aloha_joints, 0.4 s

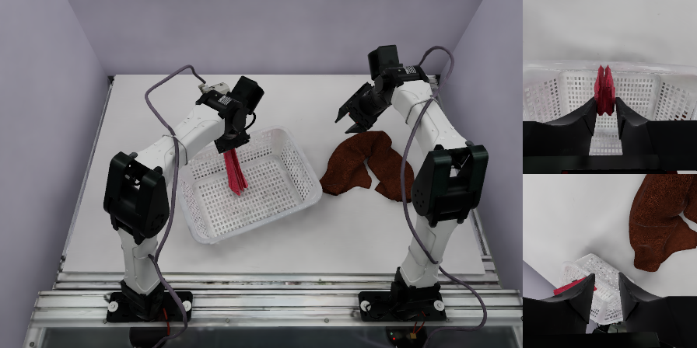R joints 7 113 105 -58 -9 52, 440 -189 170, 36 21 -91, -60 -69 -40, 34. L joints -32 110 98 -59 -25 -53, 383 119 152, 47 20 -86, 42 -91 2, 23. Camera -166 32 953, 50 0 -87, 0 -100 0
[-0.567, 1.924, 1.717, -1.035, -0.437, -0.929, 0.27, 0.131, 1.964, 1.828, -1.018, -0.151, 0.916, 0.41]

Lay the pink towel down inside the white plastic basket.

[-0.560, 1.938, 1.686, -1.023, -0.438, -0.925, 0.00, 0.031, 2.132, 2.033, -1.238, -0.067, 1.063, 0.42]
